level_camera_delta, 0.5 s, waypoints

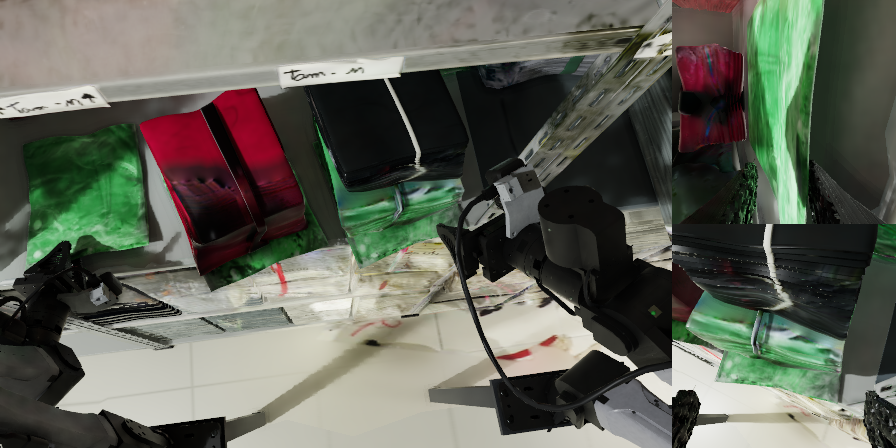R 180 629 220, -45 65 62, 85 11 51, 94. L -438 795 214, -2 33 94, 12 94 -32, 31. Camera 824, 0 95 32, 100 0 0

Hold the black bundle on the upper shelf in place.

R500500500500500500500 L507499476498493501501
